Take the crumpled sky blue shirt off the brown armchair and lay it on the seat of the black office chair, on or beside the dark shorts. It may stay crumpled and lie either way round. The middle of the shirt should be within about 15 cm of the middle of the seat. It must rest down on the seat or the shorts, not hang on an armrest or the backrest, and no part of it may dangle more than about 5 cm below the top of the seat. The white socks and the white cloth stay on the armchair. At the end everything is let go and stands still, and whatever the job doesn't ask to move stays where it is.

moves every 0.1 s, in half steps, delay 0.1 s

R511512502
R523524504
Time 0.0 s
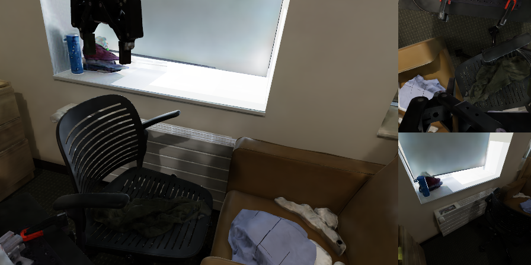C529 R461533369498600495415501553088e392469275

R546546511501502499500
R567564514
R592586517503504497500
R606602519504504496500
R619616520504504496500
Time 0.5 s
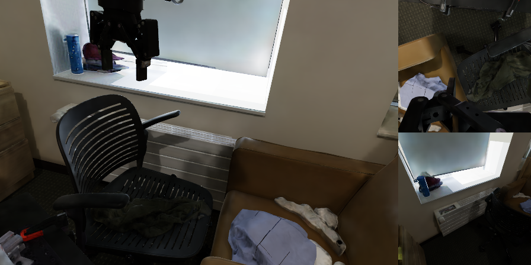C529 R470542372499600497417501555088e396466281

R626624521504504496500
R630626522504504496500
R632628523504506496500
R633628525502506494500
R635628526504506493500
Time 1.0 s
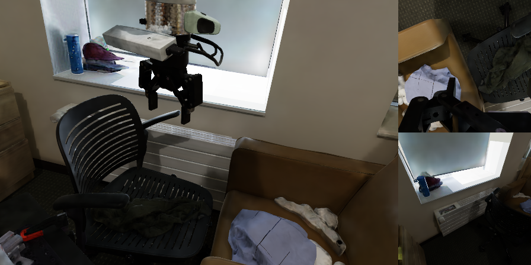C529 R491564376501600502420500559088e409459296

R636628527504506493500
R641626531504506493500
R641626534504506496500
R640628538505508497500
R640632538507508495500
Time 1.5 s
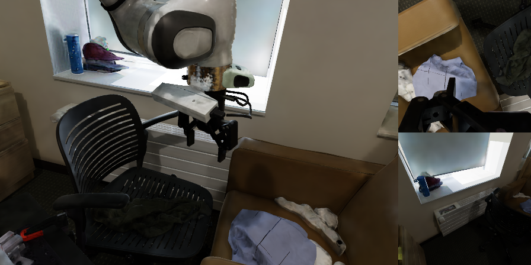C529 R513587380506600505423501564088e430458318

R640638538507506495500
R635642537505506494500
R631646539505506494500
R626650542507506495500
R620654545507506495500
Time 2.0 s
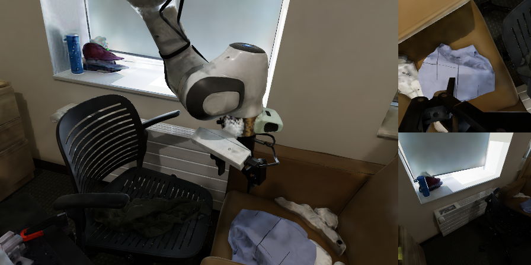C529 R534612384509599508427501568088e452470339

R614660543507506495500
R610662544510504495500
R602666545508502497500
R596670545507502498500
R585666543505502497500
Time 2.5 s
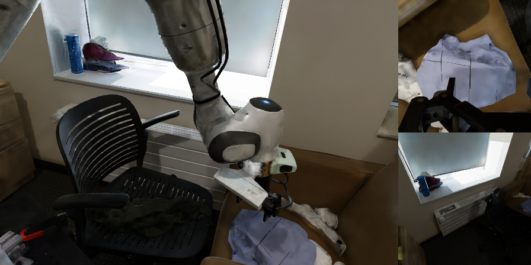C529 R551640389511599510429501570088e473492350

R576660544505500497500
R563644540505500497500
R555628538505500497500
R546602533507500495500
R539584529507500495500
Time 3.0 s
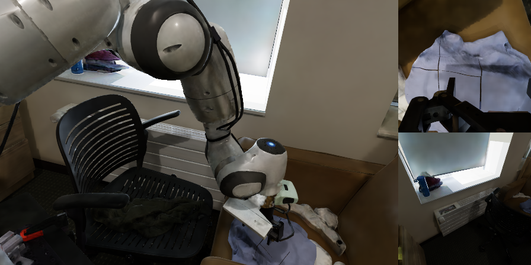C529 R559667393511599510429501570088e484517355

R533560524505500497500
R528542520505500497500
R524524516
R519512514
R515504510
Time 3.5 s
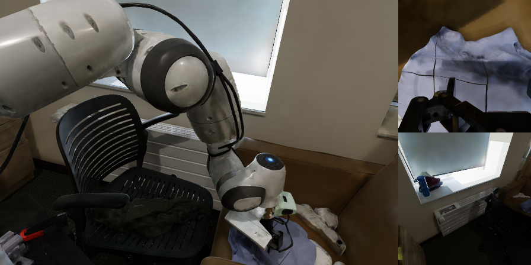C529 R562677395512599511429501570088e486528356

R512500511
R509500508
R508500509
R506502505
R504502504
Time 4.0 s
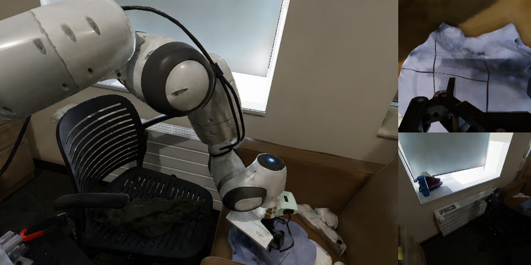C529 R563677396512599512429500570088e486529356

hold
hold
hold
hold
hold
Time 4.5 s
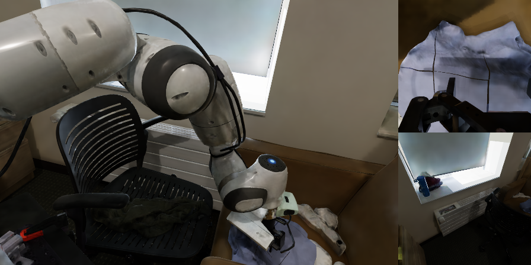C529 R564677397512598513429500570088e486530355

hold
R500504500
R501510501501502499500
R503516503
R503520505503502497500
R504520504
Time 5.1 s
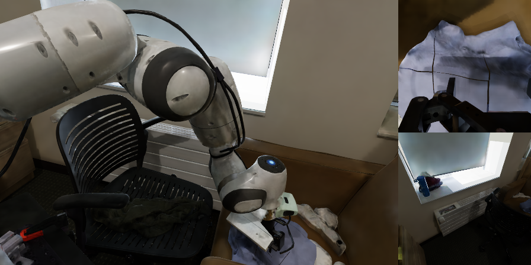C529 R564678397513598513429500571088e486531355

R504520504
R506520505503502497500
R506518505504502496500
R506520505505502497500
R504518504
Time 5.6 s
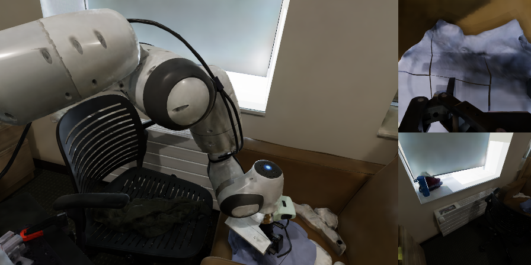C529 R564682398515598514430500571088e487534355

R507518504504500498500
R507518504
R507518507504500496500
R507520507
R506518505
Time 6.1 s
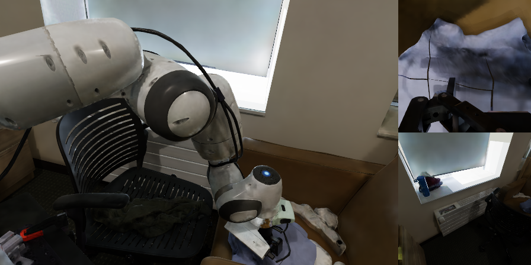C529 R565685398516597516430500571088e488538354

R506518505
R506518505
R506520505
R506520505
R505518507
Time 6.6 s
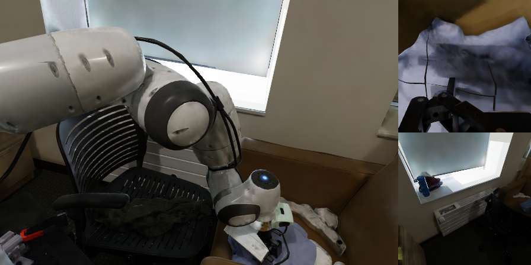C529 R566688399517597517430500572088e488541354

R505518507
R505520507
R505520507
R505522507
R502520507
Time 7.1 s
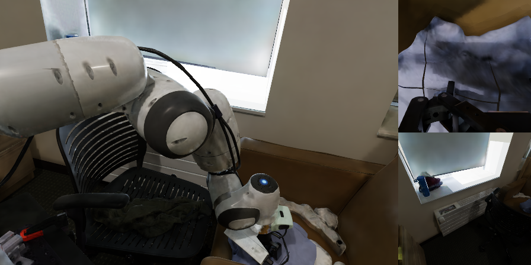C529 R566691399518597517430500572088e487545354

R500520506
R499522504
R499520504
R497524503
R497528503
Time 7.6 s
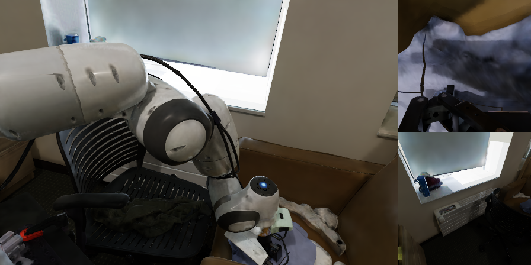C529 R567693399518597518430500572088e487548354

R497530503
R500500500500500500500
R500500500
hold
hold
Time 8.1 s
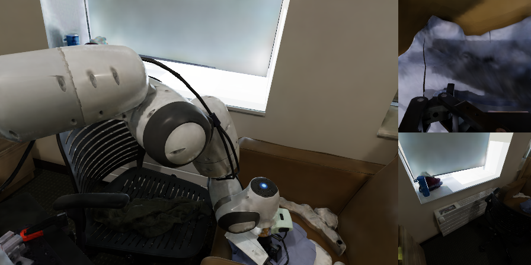C529 R567694400518597518430500572088e487549354

R499506499
R499512499
R499514499
R499514499500500500460
R499514499500500500460
R499514499500500500460
R502514491499500499460
R506514487497500497460
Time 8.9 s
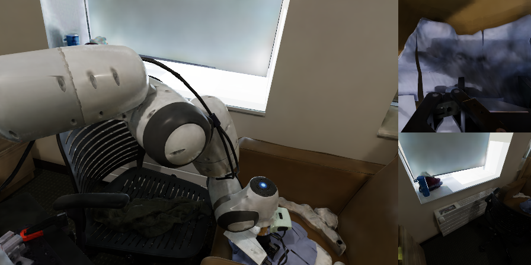C529 R567693402518596519430498572062e487549354

R501512477496500499460
R496516480496500499460
R500500500500500500500
R500500500500500500510
R498502496500500500519
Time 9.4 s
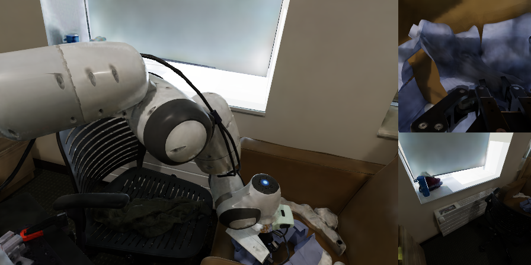C529 R568691402519596520431498572020e488547353

R498502496500500500520
R497504497500500500513
R496504499500500500491
R495502503500500500486
R495502503500498500489
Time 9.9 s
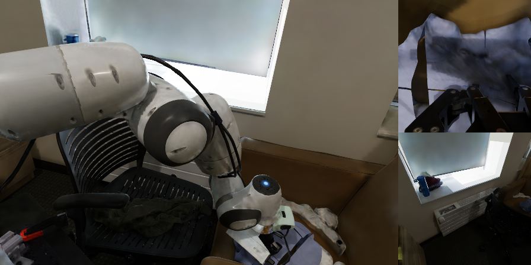C529 R569691401519596520431498572037e488547353

hold
hold
hold
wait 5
R499536499
R500542500
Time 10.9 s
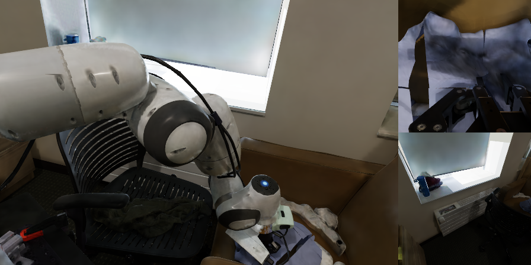C529 R568691402519596521431498572026e488548353

R500544500499500501474
R500542500499500501474
R501540499499500501476
R501536490497500500485e491546498
R501536490497500500486
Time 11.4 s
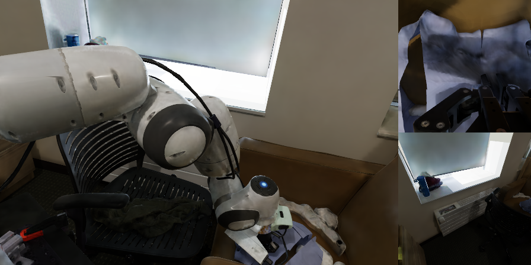C529 R568692403519596521430498572014e487549353

R501534490497500500486
R501534490
R501534490
R501534490
R501534490
R501534490
R501534490
R501534490
R501534490
R500500500500500500490
hold
R499498499
hold
R497496497
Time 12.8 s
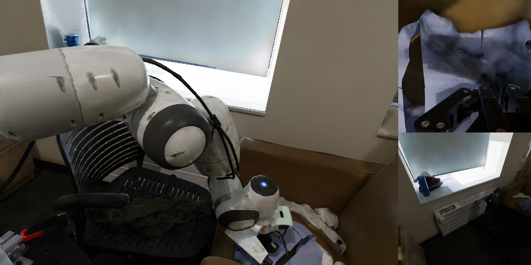C529 R568692403519596521430498572014e487549353

R497494497
R496492496
R494492498
R494492498
R494492498
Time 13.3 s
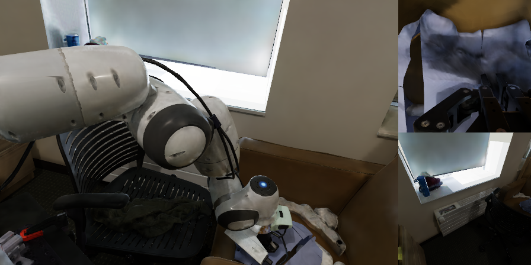C529 R568692403519596521430498572014e487549353

R494492498
R494492498
R494492498
R494492498
R494492498
R494492498
R494492498
R496474496
R496456496
R496424496
R496398496
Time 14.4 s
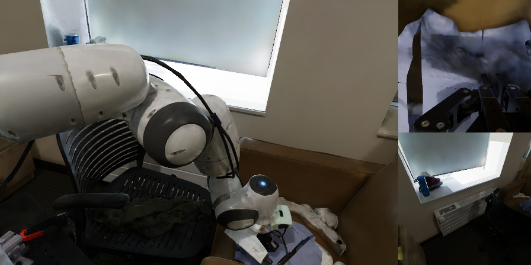C529 R568691403520596521430498572014e488547353

R493362496
R488336495499498504490
R477322496498494506490
R470362492496494507490
R458362490494492510490
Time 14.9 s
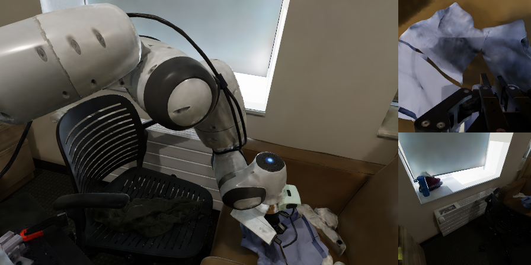C529 R570673405522595522429499571013e488532353

R447362493491488510490
R439348499489484509490
R430338507488480508490
R441372501489486506490
R433372500489486506490
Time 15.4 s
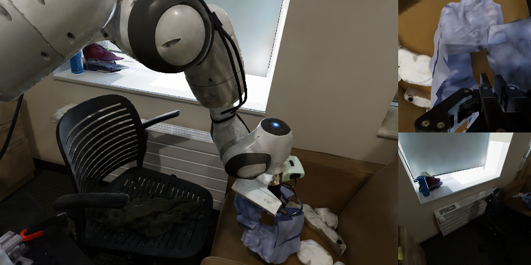C529 R565649409517596522423498564013e482510353

R428380500488488505490
R421376505488488505490
R436402500490492505490
R454428491492498503490
R473456482492502503490
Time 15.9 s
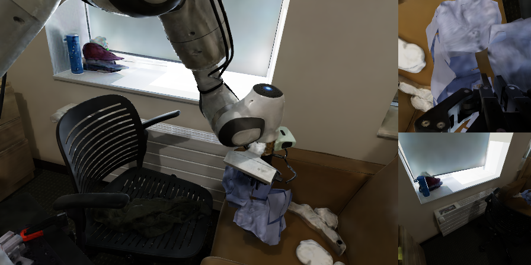C529 R555631414513597521417499556013e473495353

R486474477492504503490
R492480479495506503490
R493478483495506503490
R494478489
R494480495
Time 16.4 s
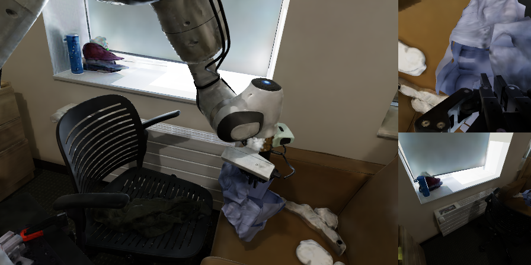C529 R553629411512598518418500557013e471492353

R496486499
R497494500
hold
R501506501
R501506501
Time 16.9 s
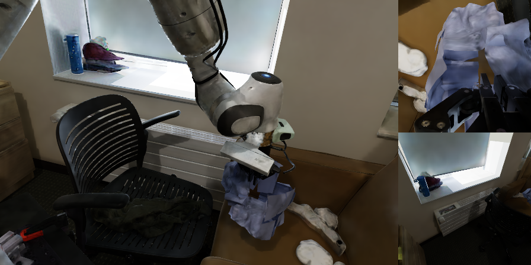C529 R552626411512598517418500558013e469489353

R503506503
R503504503
R504504504
R504504504
R504504504
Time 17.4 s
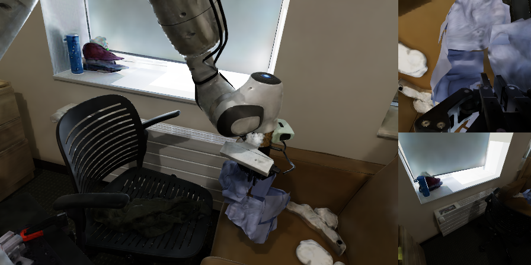C529 R552627411512598517418500558012e469489353

R504504504
R504504504
R504504504
R504504504
R504502504
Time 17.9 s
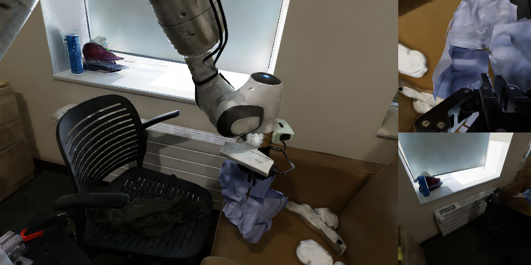C529 R552627411512598517418500558012e469489353

R504500504
R504500504
R481500518501496499490
R457500534500492500490
R433500548497490500490
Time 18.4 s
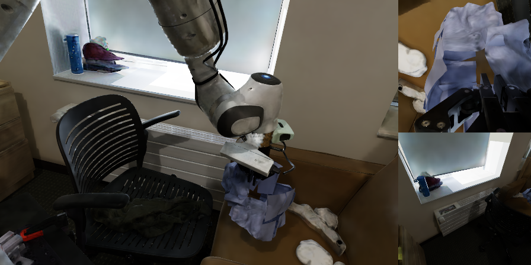C529 R551627412512598517418500557012e469490353

R417500555496488502490
R412500548496490502490
R412498539496488502490
R414494533493488502490
R414490531493486502490
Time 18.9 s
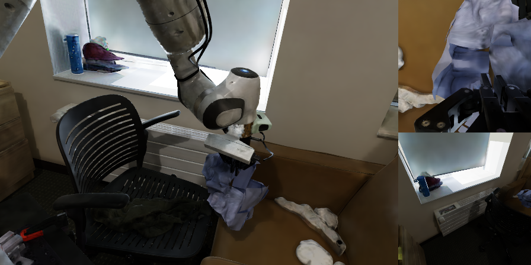C529 R538629424509598516413500550012e464490358

R434486517494492500490
R430484516493490502490
R427484516493488502490
R416482522492486503490
R430482513493490505490
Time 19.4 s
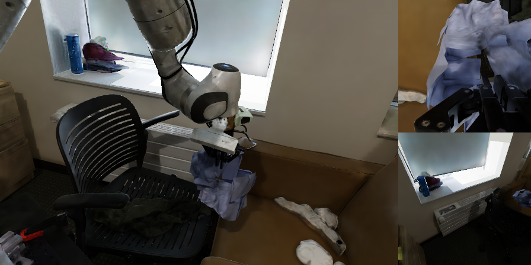C529 R526629433508599514409501541012e460490362

R426482514492490503490
R424482516492488503490
R418482523492486503490
R434482514493490502490
R433484518493490502490
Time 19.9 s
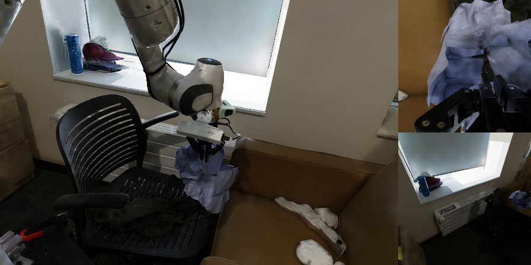C529 R513629441505599512405501533012e454489365

R430488521492488503490
R422490527492486503490
R440488519493490502490
R439498523495492503490
R436510524493492502490
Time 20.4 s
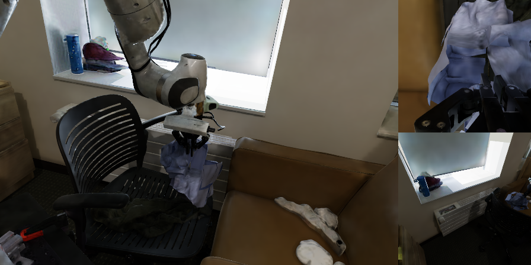C529 R501629448503600509403501524012e449489368

R430520531492490503490
R445520526495492503490
R450538523495494503490
R454556518496494502490
R453572517495494503490
